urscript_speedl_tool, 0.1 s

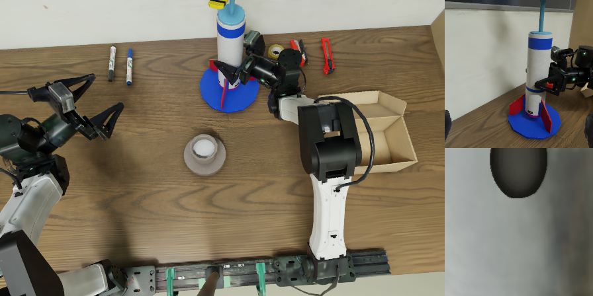R 12 663 527, -85 -4 52, 52 -3 85, 95. L -257 547 325, 71 -2 71, 71 0 -71, 93. Camera 835, 0 94 34, 100 0 0

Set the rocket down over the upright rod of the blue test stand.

speedl(in_tool([0.006, -0.001, 0.000, 0.00, 0.03, -0.02]), a=5) # right
rq_move(6) # right
speedl(in_tool([0.000, 0.000, 0.000, 0.00, 0.00, 0.00]), a=5) # left
rq_move(8) # left
